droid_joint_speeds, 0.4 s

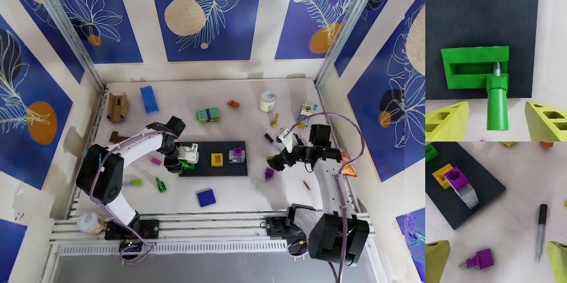R joints -12 59 43 -45 -38 -48, 253 -255 146, 50 52 -69, 73 -69 0, 92. L joints -29 96 63 -51 9 64, 256 133 52, 0 -18 -98, -100 4 0, 53. Camera -169 -15 949, 51 1 -86, -2 -100 -2

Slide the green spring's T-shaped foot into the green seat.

[0.00, 0.00, 0.00, 0.01, 0.00, 0.00, 0.00, 0.01, 0.00, 0.01, -0.01, 0.01, 0.00, 0.85]
